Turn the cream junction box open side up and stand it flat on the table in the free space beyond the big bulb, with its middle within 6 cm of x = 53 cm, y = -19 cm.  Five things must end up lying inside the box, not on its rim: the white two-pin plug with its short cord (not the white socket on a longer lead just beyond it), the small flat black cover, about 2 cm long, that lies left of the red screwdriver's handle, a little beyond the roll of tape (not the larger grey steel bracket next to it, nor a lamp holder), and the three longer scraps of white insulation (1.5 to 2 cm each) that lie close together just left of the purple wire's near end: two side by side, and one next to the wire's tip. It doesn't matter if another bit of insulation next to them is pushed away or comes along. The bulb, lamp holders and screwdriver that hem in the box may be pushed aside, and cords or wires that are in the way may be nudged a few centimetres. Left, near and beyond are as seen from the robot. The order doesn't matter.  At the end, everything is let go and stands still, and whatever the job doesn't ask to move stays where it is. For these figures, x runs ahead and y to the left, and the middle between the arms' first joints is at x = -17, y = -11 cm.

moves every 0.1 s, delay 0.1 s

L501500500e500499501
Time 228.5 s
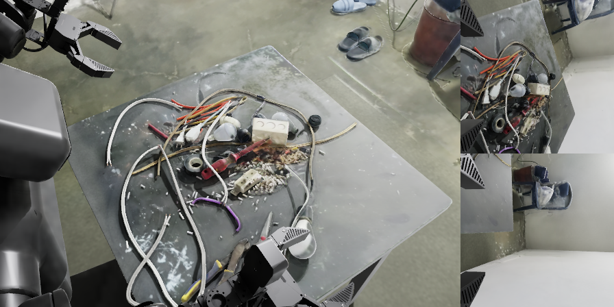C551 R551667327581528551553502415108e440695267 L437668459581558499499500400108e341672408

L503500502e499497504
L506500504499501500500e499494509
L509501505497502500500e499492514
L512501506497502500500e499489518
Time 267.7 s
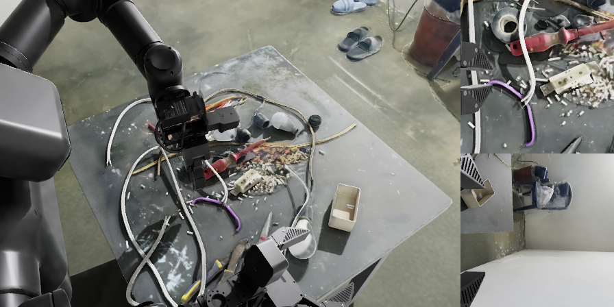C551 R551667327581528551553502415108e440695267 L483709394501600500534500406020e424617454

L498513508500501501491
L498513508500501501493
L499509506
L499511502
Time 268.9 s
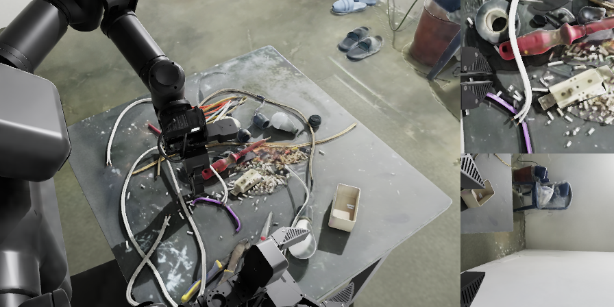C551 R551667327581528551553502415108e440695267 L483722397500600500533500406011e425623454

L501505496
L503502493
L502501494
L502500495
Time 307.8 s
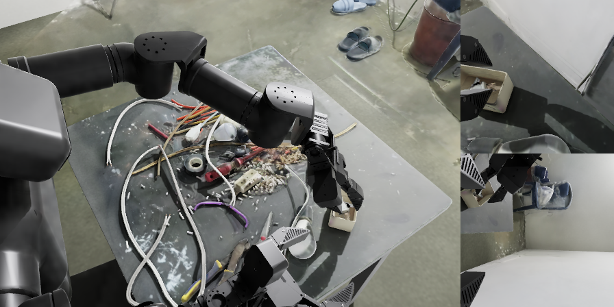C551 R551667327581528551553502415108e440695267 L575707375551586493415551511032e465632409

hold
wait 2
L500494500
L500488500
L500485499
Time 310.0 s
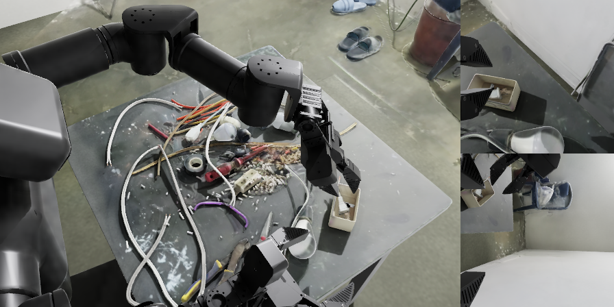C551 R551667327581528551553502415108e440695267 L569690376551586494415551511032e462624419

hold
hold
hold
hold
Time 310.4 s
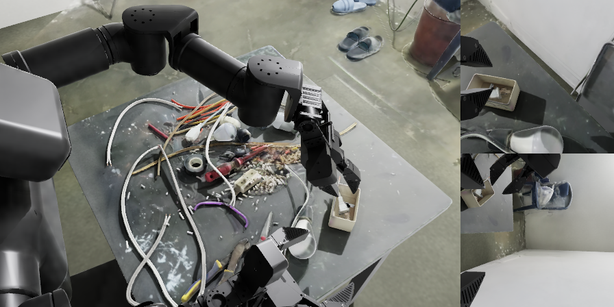C551 R551667327581528551553502415108e440695267 L569690376551586493415551511032e462624419

hold
hold
hold
hold
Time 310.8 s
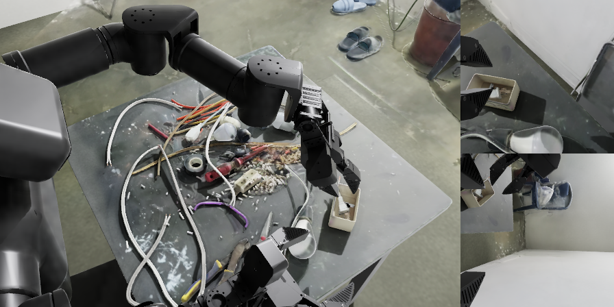C551 R551667327581528551553502415108e440695267 L569690376551586493415551511032e462624419

hold
hold
hold
hold
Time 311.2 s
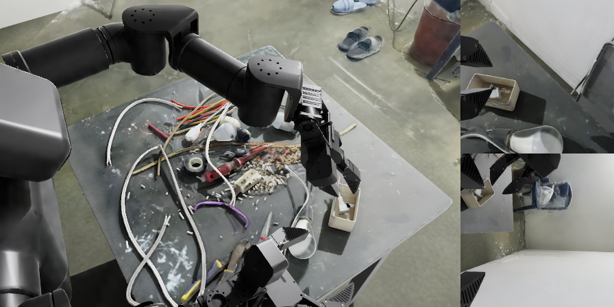C551 R551667327581528551553502415108e440695267 L569690376551586493415551511032e462624419

done
